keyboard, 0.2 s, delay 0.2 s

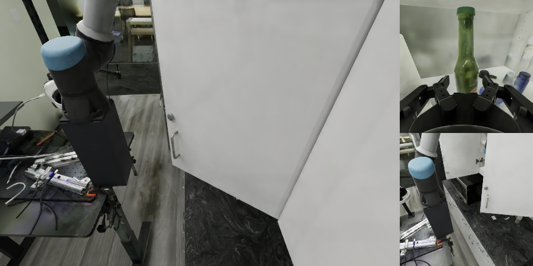R 308 133 635, 95 23 -21, -22 0 -98, 74. Camera 1037, 0 64 77, 100 0 0

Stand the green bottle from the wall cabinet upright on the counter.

> d6 f2 s2
